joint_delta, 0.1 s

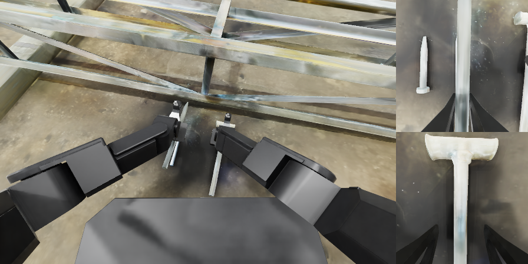R joints -30 1 54 -39 -56 -41 32, 576 -107 49, 30 -10 -95, -23 -97 2, 60. L joints 31 -18 -66 74 48 37 -49, 563 95 147, 36 -8 -93, -21 -98 0, 18. Torso joints 326. Base. Camera 218 23 764, 50 -2 -87, -1 -100 2

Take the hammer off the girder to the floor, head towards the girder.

R510555518360520429568507 L498511500486500500510482 B500500500
